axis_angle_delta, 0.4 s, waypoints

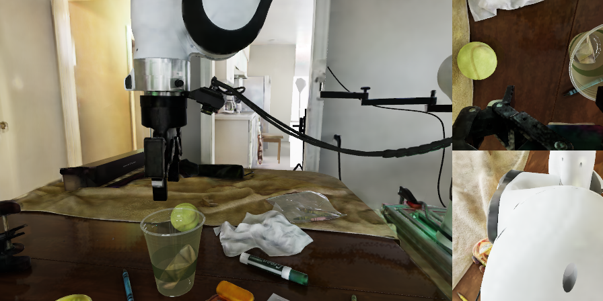R 583 126 136, 2 -4 -100, -15 99 -4, 89. Camera 404 543 283, 17 -97 -17, -98 -18 0

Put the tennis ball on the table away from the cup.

position: 0.5 -9.7 -1.0; rotation: 0.82 0.42 0.39 2.5; gripper: 8.9
